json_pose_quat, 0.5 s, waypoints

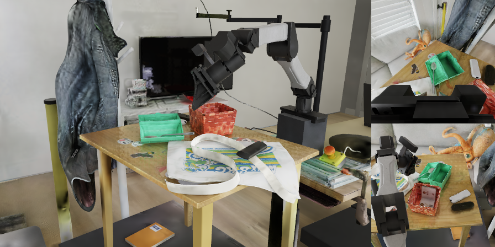R 585 79 124, 61 -49 -62, -66 -74 -7, 33. Camera 1140 924 367, -50 -82 -28, -85 52 0
{"arm": {"position": [0.585, 0.079, 0.124], "rotation": [0.126, 0.836, -0.335, 0.416], "gripper": 0.033}}

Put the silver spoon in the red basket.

{"arm": {"position": [0.602, 0.066, 0.052], "rotation": [0.156, 0.839, -0.326, 0.407], "gripper": 0.032}}
